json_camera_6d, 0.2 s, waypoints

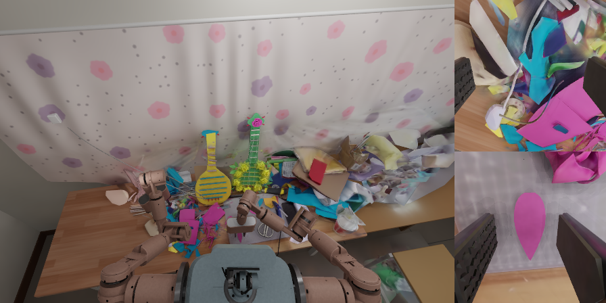R 71 470 1231, 0 64 77, 100 -6 5, 43. L -370 319 1220, 1 60 80, 75 -53 40, 82. Camera 1279, 0 -64 -77
{"right": {"position": [0.071, 0.470, 1.231], "rotation": [-0.078, -0.768, 0.636, 0.997, -0.058, 0.052], "gripper": 0.043}, "left": {"position": [-0.370, 0.319, 1.220], "rotation": [-0.665, -0.590, 0.458, 0.747, -0.535, 0.395], "gripper": 0.082}}

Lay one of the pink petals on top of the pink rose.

{"right": {"position": [0.071, 0.478, 1.241], "rotation": [-0.078, -0.769, 0.634, 0.997, -0.058, 0.051], "gripper": 0.043}, "left": {"position": [-0.370, 0.319, 1.220], "rotation": [-0.665, -0.590, 0.459, 0.747, -0.534, 0.395], "gripper": 0.082}}
